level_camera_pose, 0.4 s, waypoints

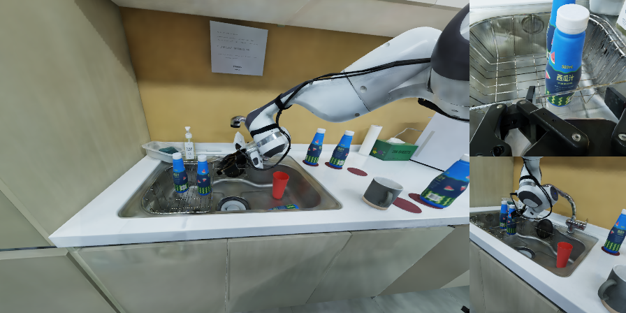R -60 337 559, -83 56 6, 8 1 100, 87. Camera 379, 2 43 90, 100 -5 0
R485584390417556506508501600087

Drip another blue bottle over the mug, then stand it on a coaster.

R484583390416554506508501600088
